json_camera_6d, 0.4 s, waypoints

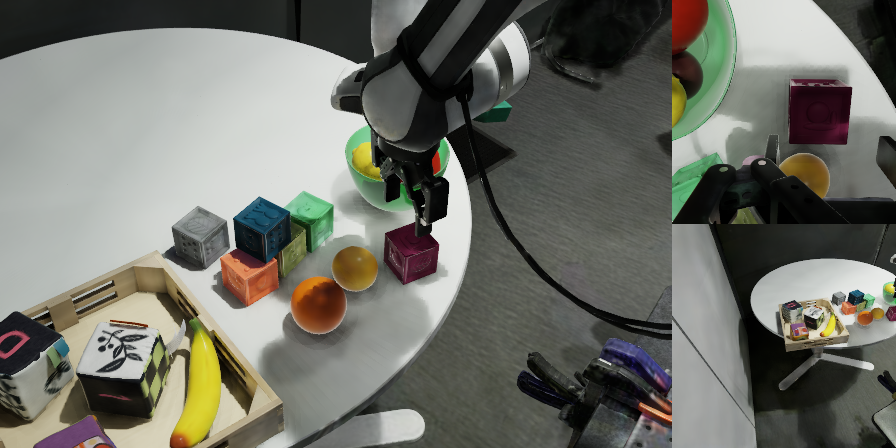R 93 -14 1081, 5 72 69, 47 60 -65, 73. Camera 824, 0 -74 -68
{"arm": {"position": [0.093, -0.014, 1.081], "rotation": [0.881, -0.357, 0.310, 0.471, 0.597, -0.650], "gripper": 0.073}}

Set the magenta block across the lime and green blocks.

{"arm": {"position": [0.095, 0.037, 1.131], "rotation": [0.882, -0.358, 0.308, 0.469, 0.595, -0.652], "gripper": 0.073}}
